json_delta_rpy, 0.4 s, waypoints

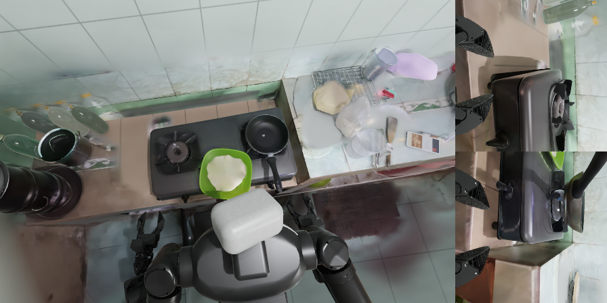R 171 -317 135, 92 6 -40, 7 -100 3, 61. L 183 401 137, 91 -6 -41, -7 -100 -2, 62. Camera 119 37 1236, 29 -4 -96, -13 -99 0

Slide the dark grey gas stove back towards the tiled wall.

{"right": {"position": {"x": 51.0, "y": 19.6, "z": -93.9}, "rotation": {"roll": 1.3, "pitch": -4.3, "yaw": -4.6}}, "left": {"position": {"x": 14.2, "y": -44.2, "z": -94.5}, "rotation": {"roll": -1.1, "pitch": -3.1, "yaw": 8.0}}}
